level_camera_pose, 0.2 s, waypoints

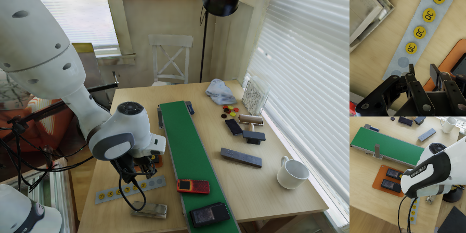R -130 637 354, 0 100 -1, -68 1 73, 33. Camera 679, -1 68 74, 100 2 0
R468659338500600499432501573033

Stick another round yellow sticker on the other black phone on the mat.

R466660332500600499431501572033
